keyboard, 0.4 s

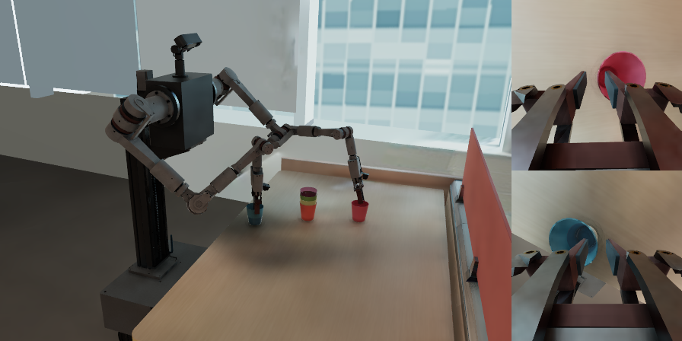R 3 822 1770, -1 99 14, 15 13 -98, 27. L 480 826 1879, 21 95 -23, -35 -14 -92, 28. Base. Head 0 56. Camera 911, 0 34 94, 100 0 0

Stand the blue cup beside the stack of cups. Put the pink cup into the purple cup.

R> f1 x27 L> a1 s3 x28
